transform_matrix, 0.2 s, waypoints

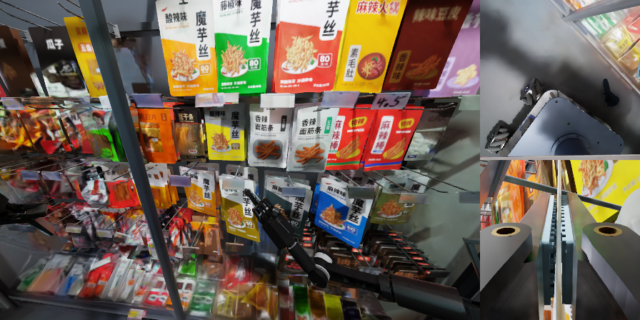R 584 -42 165, 52 61 60, 82 -56 -14, 3. L 344 490 197, 29 -1 -96, 60 -78 19, 84. Base. Camera 93 -1 502, 93 0 -38, -1 -100 -1
right matrix: -0.248 0.818 0.519 0.584 -0.567 -0.556 0.607 -0.042 0.785 -0.144 0.602 0.165; gripper: 0.003
left matrix: 0.745 0.600 0.291 0.344 0.630 -0.776 -0.010 0.490 0.220 0.191 -0.957 0.197; gripper: 0.084
base: 0.000 0.000 0.000

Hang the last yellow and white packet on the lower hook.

right matrix: -0.248 0.817 0.520 0.588 -0.565 -0.558 0.607 -0.043 0.787 -0.144 0.601 0.161; gripper: 0.001
left matrix: 0.744 0.601 0.292 0.343 0.631 -0.776 -0.011 0.491 0.220 0.192 -0.956 0.197
base: 0.000 0.000 -0.001
